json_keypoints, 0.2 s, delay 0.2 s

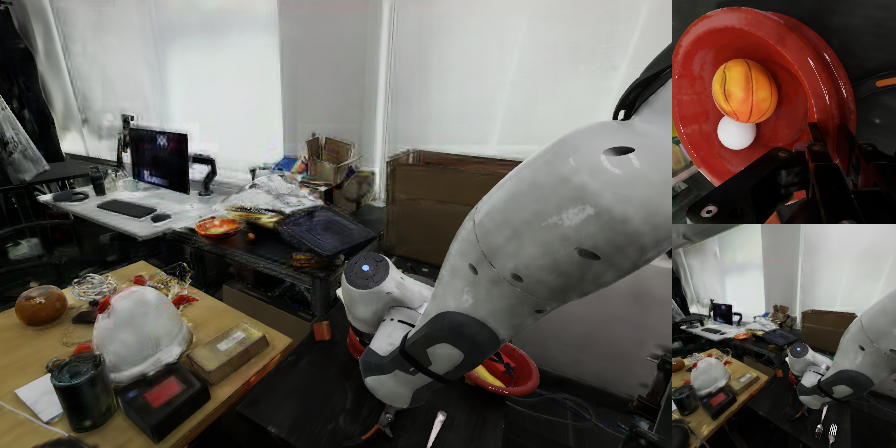R 622 120 78, 23 -41 -88, -45 76 -47, 14. Camera 252 576 620, 70 -61 -37, -66 -75 1
{"arm": {"points": [593.7, 169.0, 184.0, 629.3, 106.9, 86.2, 613.9, 132.7, 70.2]}}

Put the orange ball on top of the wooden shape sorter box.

{"arm": {"points": [589.2, 174.1, 188.9, 628.9, 103.6, 96.0, 604.7, 146.6, 69.8]}}
